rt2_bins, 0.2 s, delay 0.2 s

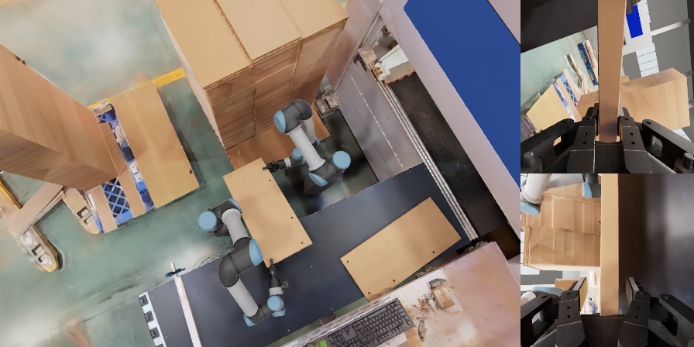R 386 -200 69, -90 29 -32, 33 0 -94, 45. L -211 30 -142, -16 -99 -5, -32 0 95, 17. Camera 196 -194 1941, -18 8 -98, 42 91 0

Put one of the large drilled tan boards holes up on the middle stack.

0 128 129 128 128 128 128 120 128 128 128 128 128 128 255
